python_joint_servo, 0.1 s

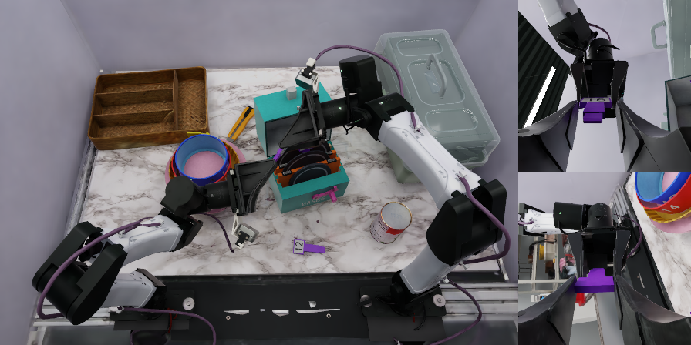R joints 22 94 86 -32 -69 30, 273 -16 310, -11 97 -22, 38 -16 -91, 37. L joints -37 76 22 71 47 100, 223 16 280, 8 -98 20, 40 -15 -90, 38. Camera -156 38 956, 48 0 -88, -1 -100 -1
right.servo_j([0.390, 1.643, 1.505, -0.553, -1.210, 0.532])
right.gripper.move(0.037)
left.servo_j([-0.651, 1.322, 0.390, 1.232, 0.821, 1.749])
left.gripper.move(0.038)

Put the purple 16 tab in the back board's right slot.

right.servo_j([0.342, 1.633, 1.553, -0.689, -1.213, 0.440])
right.gripper.move(0.000)
left.servo_j([-0.576, 1.300, 0.345, 1.308, 0.920, 1.693])
left.gripper.move(0.039)
